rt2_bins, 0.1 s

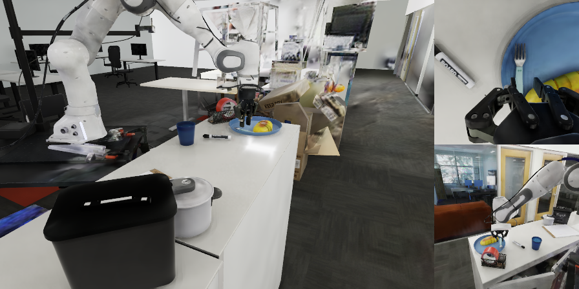R 676 23 41, -2 0 -100, 77 63 -2, 34. Camera 496 -1098 409, 5 92 -38, 100 -5 0

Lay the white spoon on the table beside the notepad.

0 128 128 126 128 128 128 153
